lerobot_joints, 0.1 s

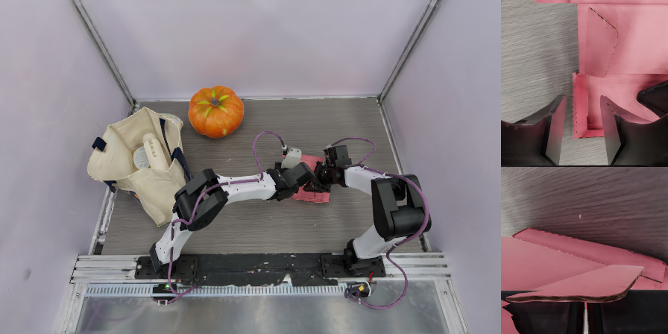R joints 8 91 40 -12 -21 31, 286 -188 17, 36 41 -84, -22 -84 -50, 0. L joints -62 123 88 -21 -33 -42, 297 -106 44, 69 -15 -70, -19 -98 2, 40. Camera -168 12 962, 50 1 -87, -1 -100 -2
{"right_j1.pos": 8.0, "right_j2.pos": 91.0, "right_j3.pos": 39.6, "right_j4.pos": -12.0, "right_j5.pos": -20.7, "right_j6.pos": 31.5, "right_grip.pos": 0, "left_j1.pos": -61.9, "left_j2.pos": 123.4, "left_j3.pos": 87.9, "left_j4.pos": -21.3, "left_j5.pos": -33.5, "left_j6.pos": -41.8, "left_grip.pos": 45}

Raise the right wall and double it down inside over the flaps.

{"right_j1.pos": 7.9, "right_j2.pos": 91.9, "right_j3.pos": 39.6, "right_j4.pos": -14.1, "right_j5.pos": -19.1, "right_j6.pos": 31.0, "right_grip.pos": 0, "left_j1.pos": -61.9, "left_j2.pos": 125.3, "left_j3.pos": 86.7, "left_j4.pos": -21.1, "left_j5.pos": -33.7, "left_j6.pos": -41.6, "left_grip.pos": 45}
